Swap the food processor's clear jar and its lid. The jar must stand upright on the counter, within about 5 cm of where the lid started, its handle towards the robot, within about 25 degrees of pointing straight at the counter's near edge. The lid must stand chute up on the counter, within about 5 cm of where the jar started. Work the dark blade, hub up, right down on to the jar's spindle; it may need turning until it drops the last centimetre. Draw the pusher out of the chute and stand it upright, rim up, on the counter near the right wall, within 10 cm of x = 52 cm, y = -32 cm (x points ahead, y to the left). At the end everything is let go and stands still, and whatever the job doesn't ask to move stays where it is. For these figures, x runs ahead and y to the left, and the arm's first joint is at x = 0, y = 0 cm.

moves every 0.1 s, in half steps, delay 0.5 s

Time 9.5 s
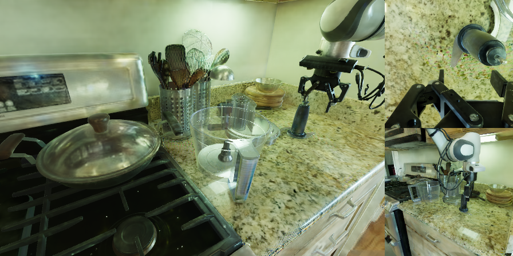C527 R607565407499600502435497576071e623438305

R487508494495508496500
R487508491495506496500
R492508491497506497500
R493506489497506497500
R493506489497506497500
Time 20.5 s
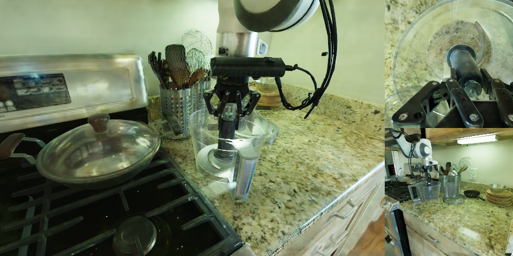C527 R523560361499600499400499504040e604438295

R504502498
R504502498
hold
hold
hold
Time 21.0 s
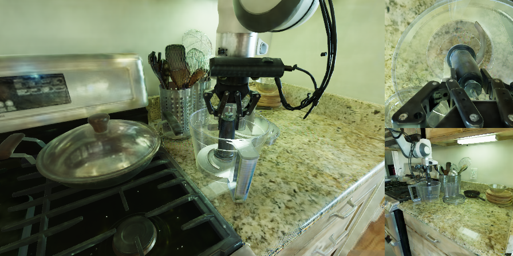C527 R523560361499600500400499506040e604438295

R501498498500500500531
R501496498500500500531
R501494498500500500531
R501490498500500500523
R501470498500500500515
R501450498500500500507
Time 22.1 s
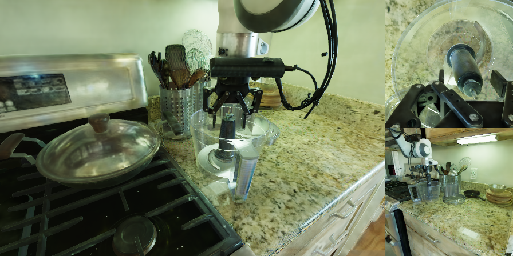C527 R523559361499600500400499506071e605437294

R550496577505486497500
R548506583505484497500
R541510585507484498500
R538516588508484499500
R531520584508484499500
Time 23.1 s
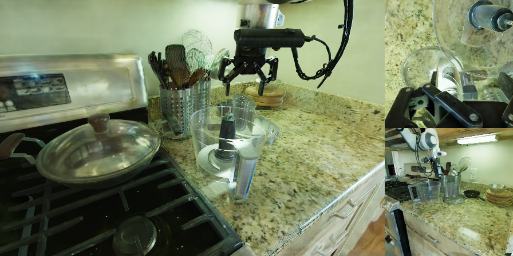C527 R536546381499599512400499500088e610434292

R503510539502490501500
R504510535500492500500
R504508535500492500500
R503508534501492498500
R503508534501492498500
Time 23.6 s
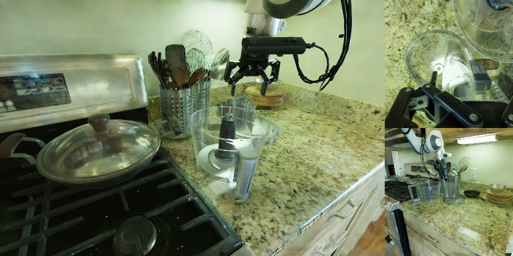C527 R541549390499599516400500496088e610436296

R501508530500492500500
R498506524500494500500
R497504521499494502500
R496504517499494502500
R496502517499494502500
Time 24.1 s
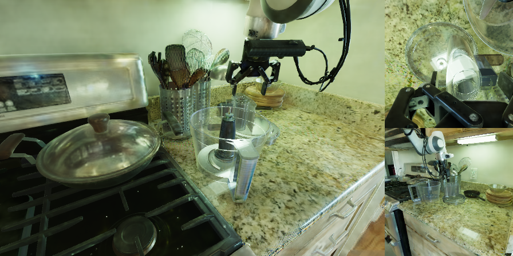C527 R543550394499598517400500495088e610437297

R495504515497494500500
R494504513
R494504508
R494502500
R495500496
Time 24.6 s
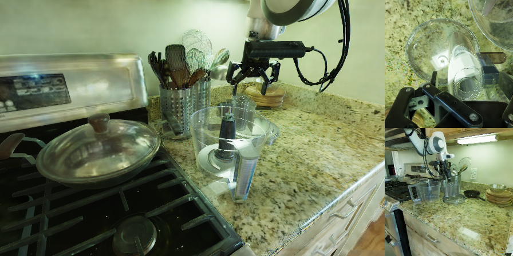C527 R544550396499598518400500494088e610437298

R498498493
R501496493
R502498491
R504498493
R504498495
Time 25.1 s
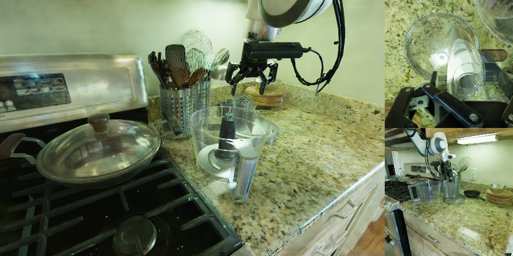C527 R543551398498598518400500491088e609438300

R503496497
R503496497
R503496497
R503496497
R503520497
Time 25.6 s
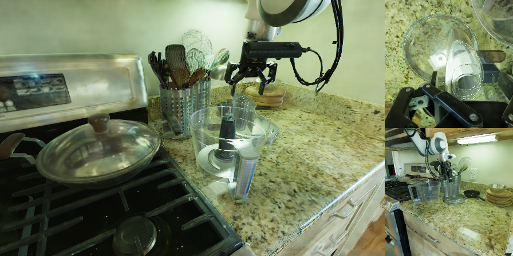C527 R543551398498599517400500491088e609438300

R501544496
R501568496
R500582497
R496576502
R495562509506500502500
R496546517507500501500
R499528517509500502500
R497518516507500501500
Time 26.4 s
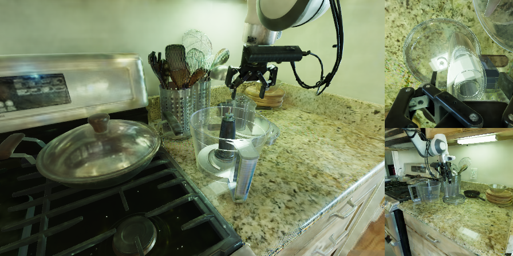C527 R544555396499599515400500491088e609439301

R498512514507500501460
R497510513507500501460
R497510513507500501460
R497510513507500501460
R499510510506500500460
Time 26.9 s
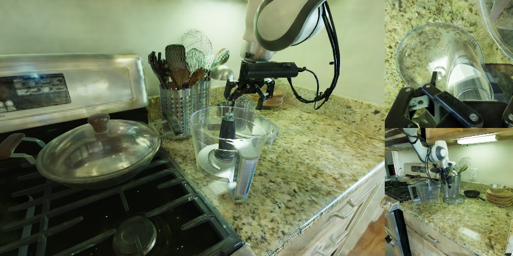C527 R543564396498599514400500491088e607442305

R499510507506500500460
R500498503504502498460
R500486500503502500460
R501474498
R501460498
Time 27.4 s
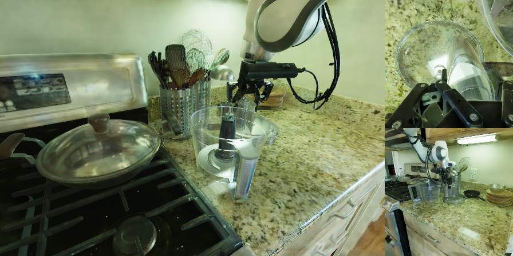C527 R543564397498599515400499491063e607442305

R501460498
R501462498
R501462498
R500464497
R500464497
R500464497
R501468496
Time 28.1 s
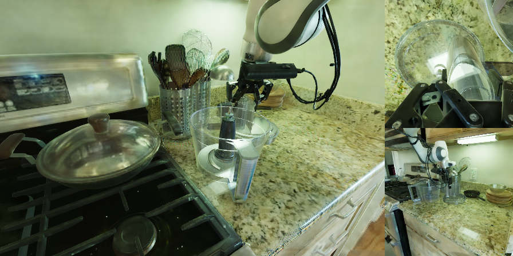C527 R543563398498599517400499490063e607442305

R502476494
R502488494
R502498494
R503506497
R501508498
R500508500
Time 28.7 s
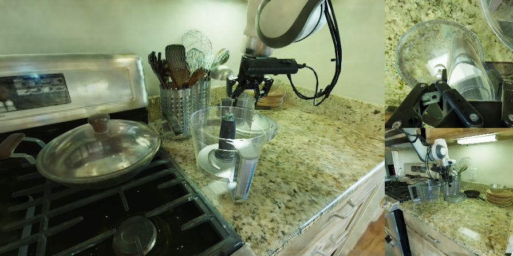C527 R543560399497598518400499490063e607441304

R498508499
R497506500
R497504500
R496504502
R496502502
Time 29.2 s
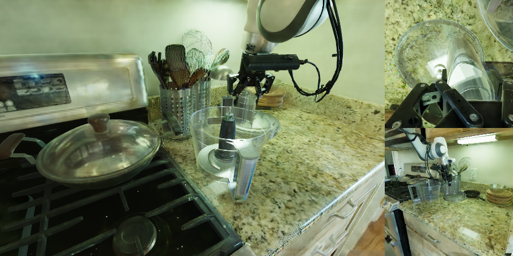C527 R543558398498598518400500491063e608440302

R496502502
R497502503
R497500503
R497500503
R496500505
R525498492
R551498480
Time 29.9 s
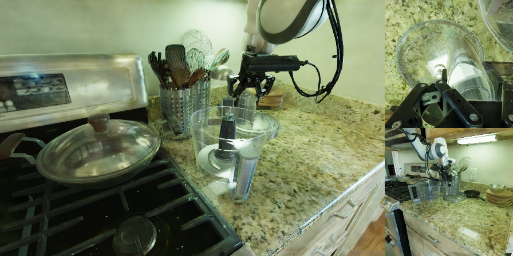C527 R543559397499598517400500491063e608440302

R552496479
R573492467
R585484459
R597482451
R582482457
R584482454
R586482452502496501490
R594484449
R577484456
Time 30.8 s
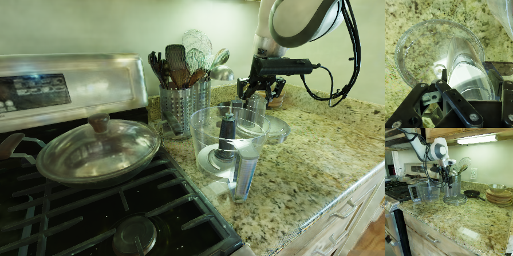C527 R552560395499599517400500494063e611438300

R580484455
R584482454502494501490
R592484450502494501490
R576484460502494501490
R579482457504494501490
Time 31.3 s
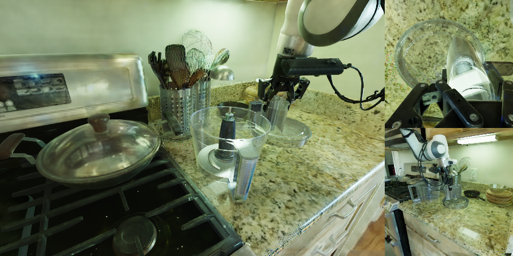C527 R567560389499599517400500495063e617433293

R580482455504494501490
R590484450504494501490
R575484459503494503490
R578486458503494503490
R578490458503494503490
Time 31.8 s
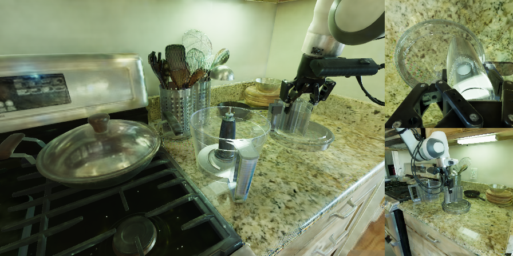C527 R581559383500599516400500495063e623429285

R580492458504494501490
R571492460504494501490
R558500466504494501490
R546506471504494501490
R538512477503494500490
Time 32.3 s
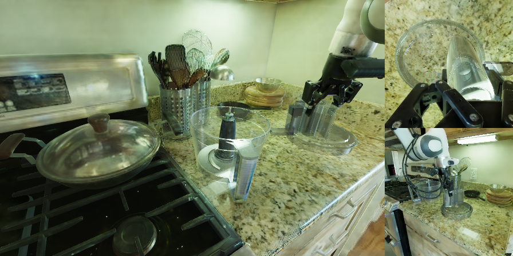C527 R594559377499599516400500495063e628427278

R533512483503494500490
R529510488504494498490
R526506491506492500490
R523506491504492498490
R521502494504492498490
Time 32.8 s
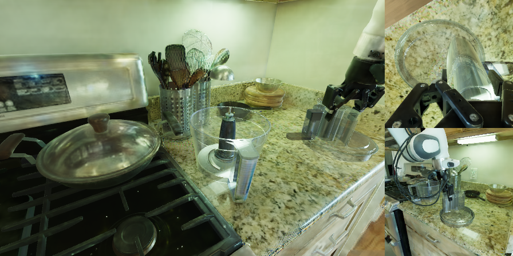C527 R605560372499599516400499496063e632426273

R515506497504494498490
R514510496504494498490
R514510496503494497490
R514510496501494498490
R514510496501494498490
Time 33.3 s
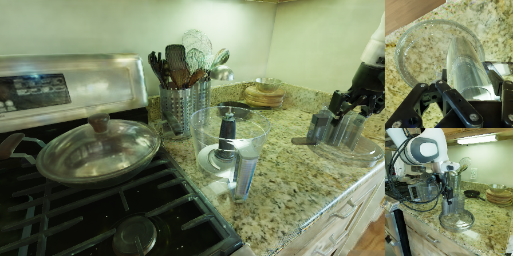C527 R608563370498599516400499496063e632426273

R514510496501494498525
R512510495501492498525
R512510495501492498525
R512510495500494497518
R508508494500496497510
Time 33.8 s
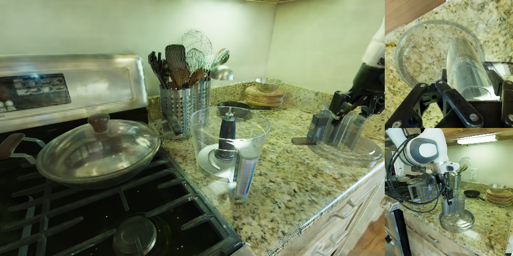C527 R608564370498599517400499496063e632426273

R503506497
R500504497
hold
hold
hold
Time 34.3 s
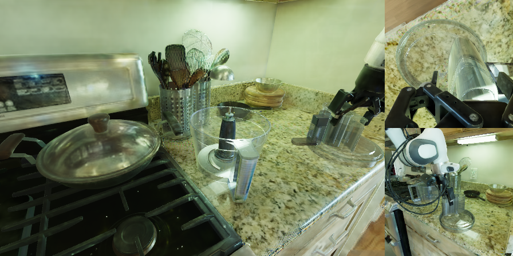C527 R610564370498598518400499494087e633426273

hold
hold
hold
hold
hold
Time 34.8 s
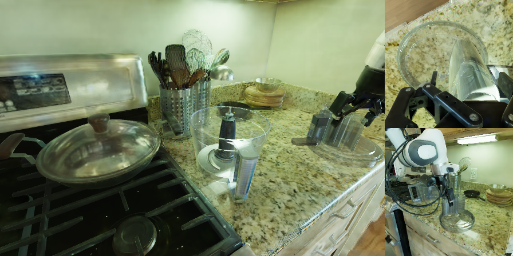C527 R610565369498598518400500492088e632427273

hold
hold
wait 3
R492474509500504500500
R487448518
R489450517
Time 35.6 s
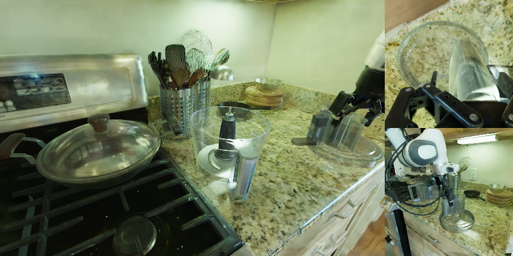C527 R610565369499598518400500493088e632426273

R494458508
R498474499
R501486493
R499490492496502499460
R501490490494502500460
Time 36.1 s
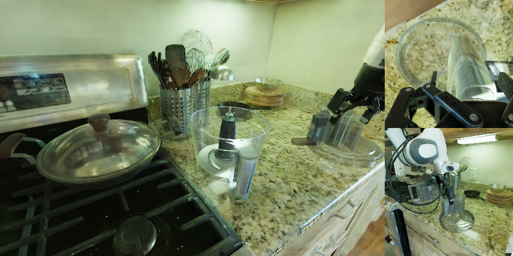C527 R609563371498598519400500494088e632426272

R500490494496502499460
R498490496497500500460
R497494497499500502460
R497496500499500502460
R496486502500500500460
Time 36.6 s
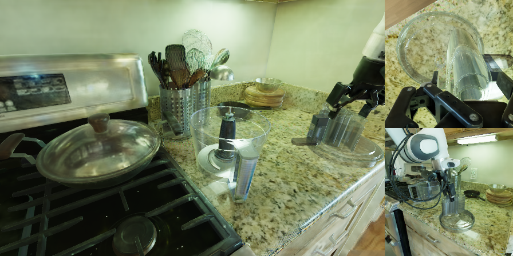C527 R608560372499598519400500495081e633426271

R496474505500500500460
R493446505
R493424505
R495400503
R494388500
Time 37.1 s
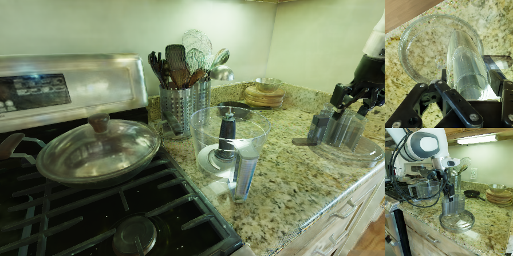C527 R609559372500598517400500495064e633426269

R493384499
R493386499
R490422499
R490458499
R489488501
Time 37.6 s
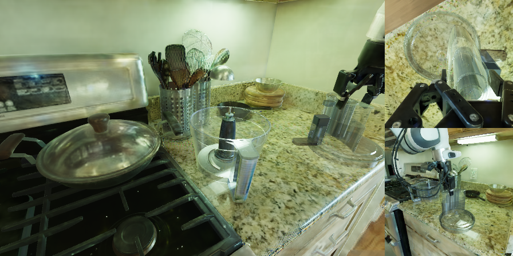C527 R609548372501599516400501496064e635426263

R490502502
R489506504
R488504505
R490504505
R495504506
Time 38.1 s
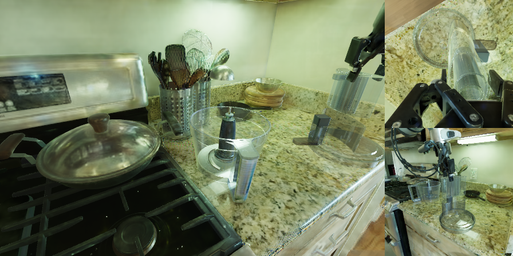C527 R609532372501598518400502497064e639427252

R496504507
R498502509
R498500509
R499498507
R500498506
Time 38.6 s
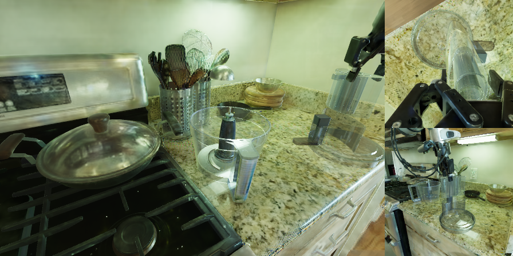C527 R608532371500599517400501496064e639427252

R500500503
R500500503
hold
hold
hold
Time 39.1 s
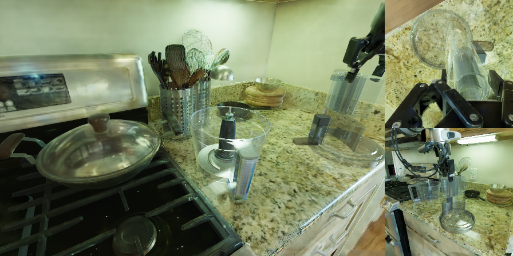C527 R608532372500599517400501495064e639427253

hold
R520500523
R536500547
R552500568
R562502582
R562504587
R563506590
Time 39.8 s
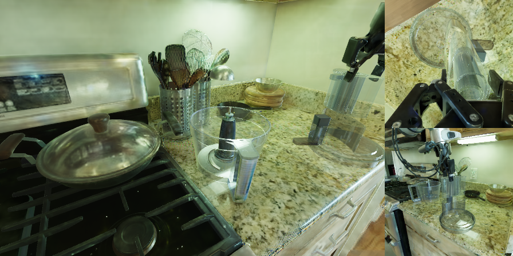C527 R608532373499598518400500495064e639427254

R561504589
R561504589
R542502565
R542506565
R544508569
